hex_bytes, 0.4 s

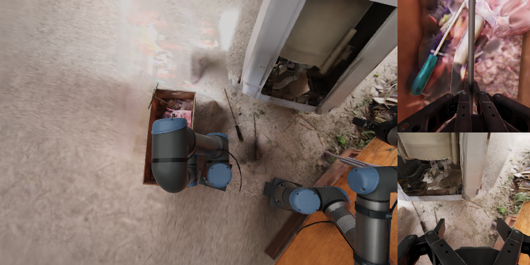R 673 784 177, 14 87 46, 96 -2 -27, 87. L -165 1293 143, -9 97 23, 99 11 -5, 10. Camera 1456, 1 99 17, 100 -1 0

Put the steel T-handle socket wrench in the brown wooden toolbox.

80080080080080080000D7C88178BD800800800FFF
